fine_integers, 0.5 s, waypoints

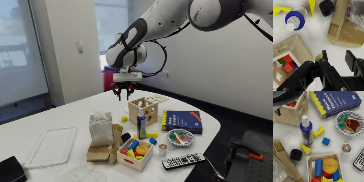R 757 -76 243, 11 -6 -99, 63 78 3, 39. Camera 155 523 610, 60 -71 -36, -77 -64 -3
75698,-7625,24315,10095,28411,-208,3888

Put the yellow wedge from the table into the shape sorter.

66332,-5330,13883,13920,28172,-15,3808
